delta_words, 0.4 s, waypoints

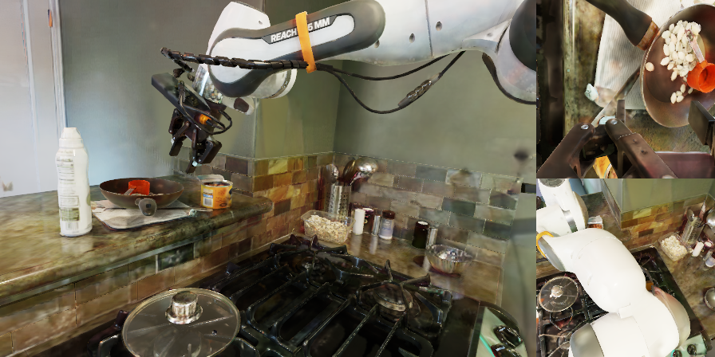R -188 111 681, -42 87 26, -72 -49 49, 61. Camera 418, 1 20 98, 100 -7 0

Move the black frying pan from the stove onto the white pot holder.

R right 7 down 4 near 5 tipnear 1 tipright 1 close 1
